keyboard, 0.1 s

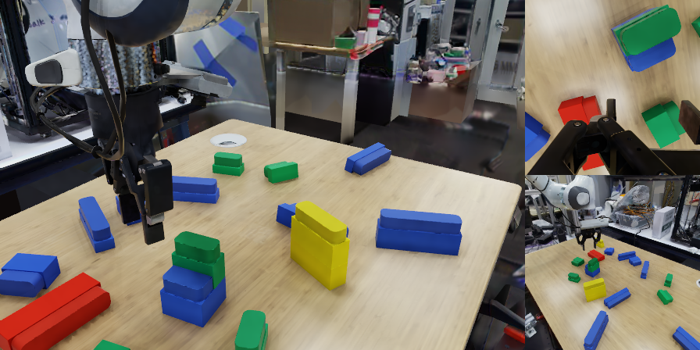R -143 290 462, 4 100 -7, 62 -8 -78, 62. Camera 432, 0 44 90, 100 0 0

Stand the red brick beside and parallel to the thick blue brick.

> a23 f5 s10 i2 q3 j2
